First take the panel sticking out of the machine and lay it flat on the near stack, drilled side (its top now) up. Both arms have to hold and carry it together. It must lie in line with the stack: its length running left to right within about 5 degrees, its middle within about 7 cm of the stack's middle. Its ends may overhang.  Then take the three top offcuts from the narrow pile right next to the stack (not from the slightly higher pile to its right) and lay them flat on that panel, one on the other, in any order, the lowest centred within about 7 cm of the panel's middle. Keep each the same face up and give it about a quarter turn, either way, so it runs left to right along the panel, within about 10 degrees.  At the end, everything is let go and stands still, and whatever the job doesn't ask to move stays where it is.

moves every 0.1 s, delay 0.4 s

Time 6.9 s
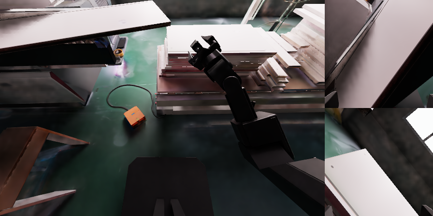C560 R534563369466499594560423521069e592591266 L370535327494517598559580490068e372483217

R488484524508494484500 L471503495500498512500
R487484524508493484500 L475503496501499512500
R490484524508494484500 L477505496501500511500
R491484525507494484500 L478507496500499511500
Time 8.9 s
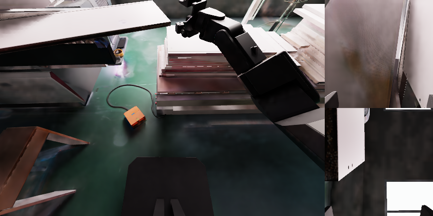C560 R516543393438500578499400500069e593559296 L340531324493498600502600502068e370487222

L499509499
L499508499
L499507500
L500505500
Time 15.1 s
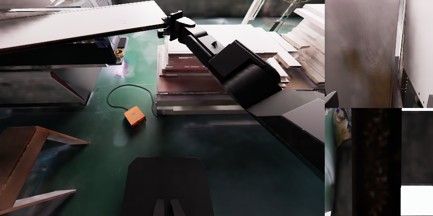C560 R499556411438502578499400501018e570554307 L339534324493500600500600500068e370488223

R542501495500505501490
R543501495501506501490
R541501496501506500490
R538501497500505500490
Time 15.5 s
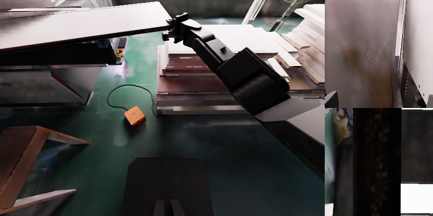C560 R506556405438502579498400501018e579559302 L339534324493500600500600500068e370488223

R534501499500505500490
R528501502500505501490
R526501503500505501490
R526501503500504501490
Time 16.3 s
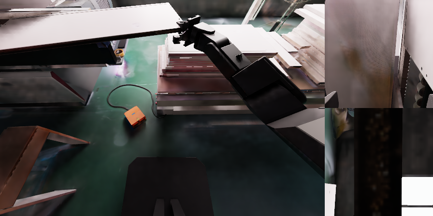C560 R517556399441501581499400500018e589562297 L339534324493500600500600500068e370488223

R527501504500505500490
R525502505500505500490
R522501506500504500490
R522502507499504501490
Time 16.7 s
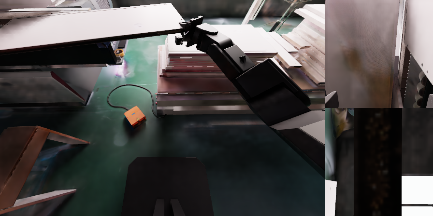C560 R520556398441501581499400500018e591563295 L339534324493500600500600500068e370488223

R522502507499504500490
R522501507500504500490
R519501506500504500490
R517501505500504501490
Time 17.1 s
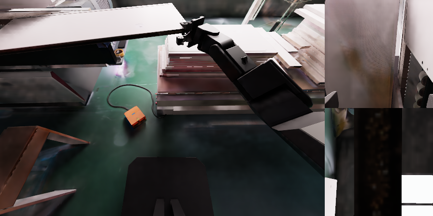C560 R520556397442501581499400500018e592563295 L339534324493500600500600500068e370488223

R513500504500503500490
R509500504
R504499503
hold
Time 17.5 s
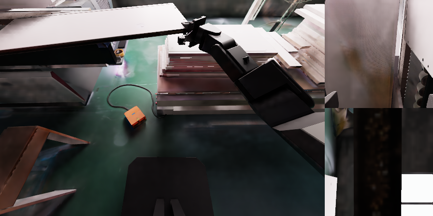C560 R522556398442501582499400500018e593563294 L339534324493500600500600500068e370488223

hold
hold
L500513508
L501526515
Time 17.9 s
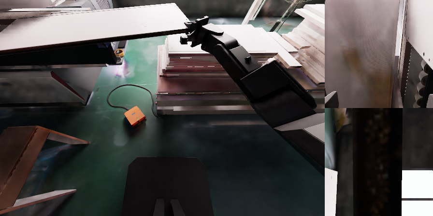C560 R525556398444501583499400500018e594563294 L339534324493500600500600500068e369489223

L501523513
L500521513
L497520516
R498499499 L495521517502498499500
R498499499 L499526520
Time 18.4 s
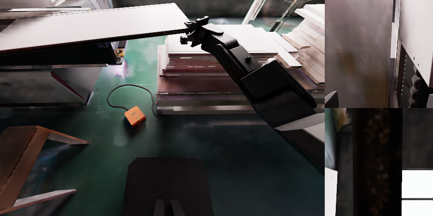C560 R526556399444501583499400501018e594563294 L340541327494501600500600499068e368494226

R498499499 L497520525
R498499499 L493508521503498500500
R498499499 L492499525504498499500
R498499499 L491493530503498501500
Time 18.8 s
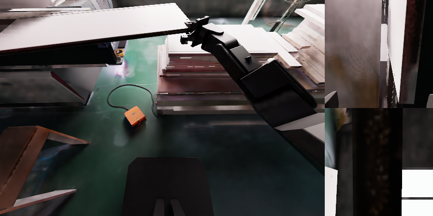C560 R526556399445501583499400501018e594563294 L342552334494502600500600498068e365506230

R498499499 L490487523506498500500
R498499499 L493490519504498499500
L490491519
L493485523504499500500
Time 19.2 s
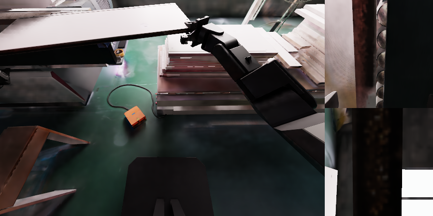C560 R526556399445501583499400501018e594563294 L342559342494504600500600496068e365516233

L494489515503499500500
L493490511503498500500
L492489511503498500500
L495489513503499499500
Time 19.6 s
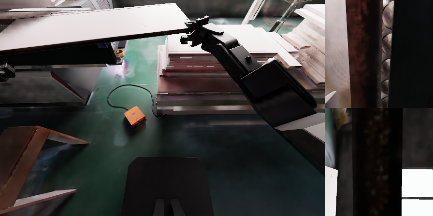C560 R526556399445501583499400501018e594563294 L341559350493502600500600498068e365524237

L496491511
L494490509
L494490509
L495490509
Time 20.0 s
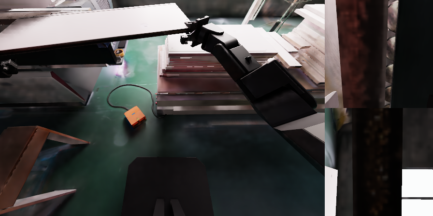C560 R526556399445501583499400501018e594563294 L340559354493501600500600499068e366527240

L496490508
L496490505
L496490503
L496490502502499501460
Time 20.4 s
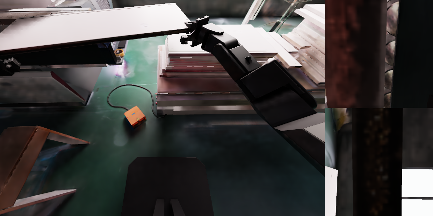C560 R526556399445501583499400501018e594563294 L340559357493501600500600499068e366529242

L496490502502499501460
L497493501501499500460
L498497500501500500465
L500499500500500500481
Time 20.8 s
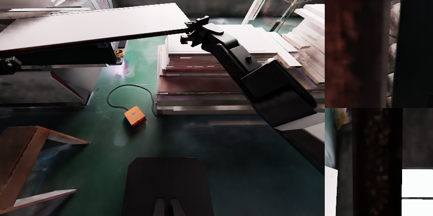C560 R526556399445501583499400501018e594563294 L339559359493501600500600499062e367530243

L499501499500499500483
L500500499500500500483
L500501500500500500483
hold
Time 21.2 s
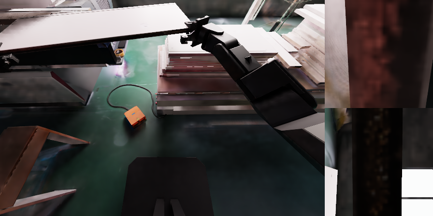C560 R526556399445501583499400501018e594563294 L339556359493500600500600501018e367530243

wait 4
R509499493502501501490 L508498498501501500490
R518497486503502502490 L516494496503502501490
R527495480504502502490 L524491496504503502490
R531493478505502502490 L528489495504505502490
R532491475505502502490 L529487494504505502490
R531489473504502502490 L529485492503505502490
R522489480504501501490 L520485493502504501490
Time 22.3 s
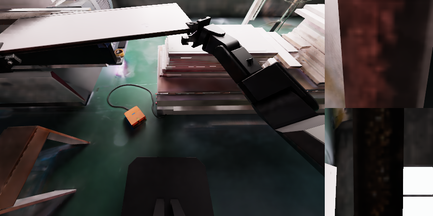C560 R529556397446500584500400499018e596564292 L341556359491497600500600503018e367530243

R522487480504501501490 L520485493502504501490
R524485477503501502490 L522484493503503501490
R527485474503501502490 L525483493503504502490
R529483474504502501490 L528482493503504501490
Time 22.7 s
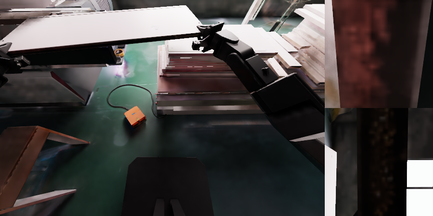C560 R541556388450498586500400497018e607566282 L352556357497496600499600504018e366528240

R529481473504502502490 L527480493503504501490
R526482474504501502490 L525479493503504502490
R527480474505501501490 L526478493503504502490
R528477473505502501490 L526476493504503501490
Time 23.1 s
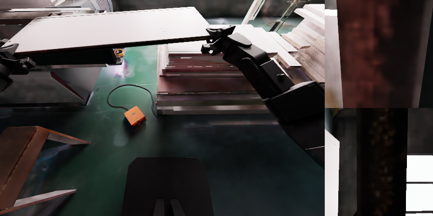C560 R550556382452499588499400498018e614566274 L361556356499496600500600504018e366526239

R526477473505501501490 L524476493504503501490
R527475473506501501490 L525476494505504501490
R528475473506502502490 L526475493505504501490
R526475474506502502490 L524474493505503501490
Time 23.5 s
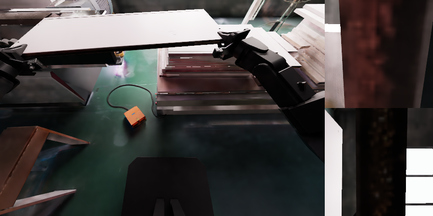C560 R559557374455500589500400499018e621565266 L369556354503497600500600503018e365524237

R527471474506502501490 L525471493505503501490
R527469474507502501490 L526468494505504501490
R524468476507501501490 L523466495506503501490
R524465476507501501490 L522461495507503502490
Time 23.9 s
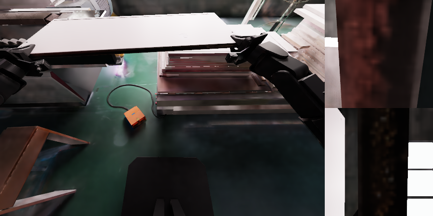C560 R570556366458500591500400500018e629562256 L379555352506498600501600502019e365523237

R525461475507501501490 L523457495507503502490
R518463480508501501490 L516457497508503502490
R515459483509501500490 L514453498509502502490
R514458483509501501490 L511449498510501502490
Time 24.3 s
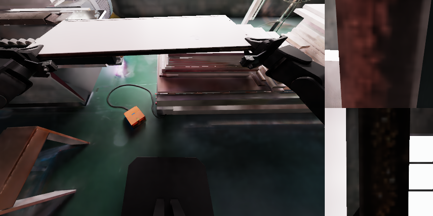C560 R580554358461501592500400501019e635557246 L389554350509500600501600500019e365522236

R517454481509500500490 L515446497511502502490
R510455486510500500490 L509447499511502502490
R507456489511500501490 L505445500512501502490
R506458490511499501490 L503443500513501502490
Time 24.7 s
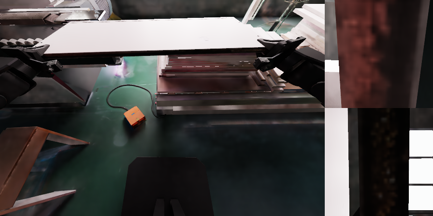C560 R587553352464503593500400503019e639552238 L396553348512503599501600497019e365521236

R506456489510499501490 L505442500513501502490
R506454491511500500490 L503442501513501502490
R504455491511499500490 L502440501514500502490
R503457492511499501490 L500440501514500502490
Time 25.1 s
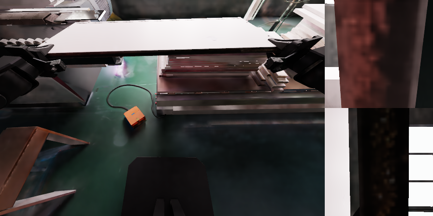C560 R592551348465504594500400505019e642546233 L401553347514505599501600495019e365520235

R503456492511499501490 L501439501514500502490
R502454492512499501490 L500438501514500502490
R501455493512499501490 L498438502515500501490
R498456495512499500490 L496439502515500501490
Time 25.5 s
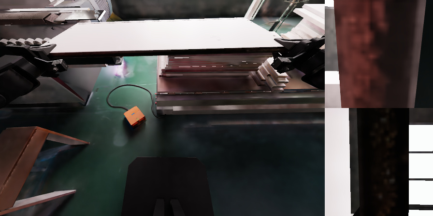C560 R595549346466505594500400505019e643543230 L404552346515506599501600494019e365520235

R497457496512498500490 L495440502515499501490
R497457497512498501490 L494441502515499501490
R497457497512498501490 L495441502515499501490
R498457497512499500490 L495441502515499501490
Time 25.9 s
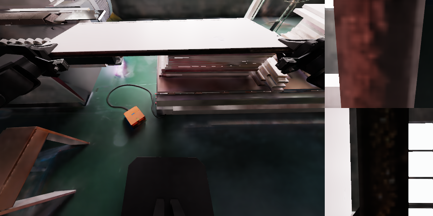C560 R597549344467505594500400506019e644541228 L405552346516506598501600493019e365520235

R498463497510499500490 L495448502513500502490
R498478498505499500490 L495467502508499502490
R499496500 L496489501
R500507501 L498505500
R500508501 L498506500
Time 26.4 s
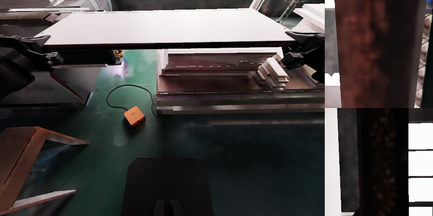C560 R596539344467496594501400496019e644540228 L405539347516496599501600504019e365518234

R501505500 L499504500
R501503500 L499503500
R501503500 L499502500
R501502500 L499502500
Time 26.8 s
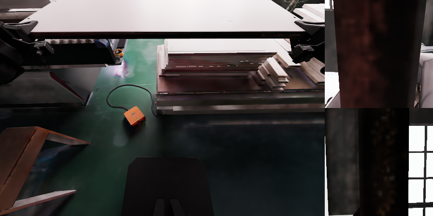C560 R596537344466495594501400494019e644539228 L405536347516493599500600507019e365517233

R501502500 L499502500
hold
hold
hold
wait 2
